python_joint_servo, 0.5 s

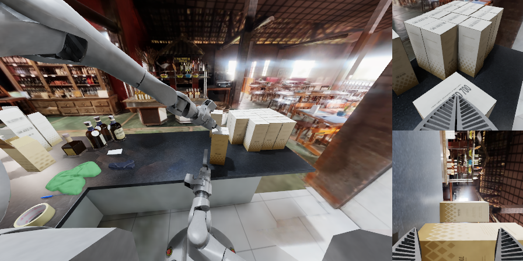R joints -74 -3 -57 -88 -77 -64 -17, 412 -29 91, 99 -14 0, 0 -1 100, 118. L joints -61 22 145 -108 -125 -2 1, 479 -112 270, 47 -63 -61, -80 -60 0, 0. Base. Camera -113 25 599, 87 1 -50, 1 -100 -1
right.servo_j([-1.300, -0.055, -0.992, -1.541, -1.338, -1.124, -0.296])
right.gripper.move(0.118)
left.servo_j([-1.059, 0.388, 2.523, -1.879, -2.180, -0.028, 0.015])
left.gripper.move(0.000)
base.move(0.000, 0.000, 0.000)

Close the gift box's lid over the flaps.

right.servo_j([-1.334, -0.027, -0.941, -1.533, -1.389, -1.079, -0.285])
right.gripper.move(0.120)
left.servo_j([-1.073, 0.391, 2.521, -1.887, -2.188, -0.019, 0.015])
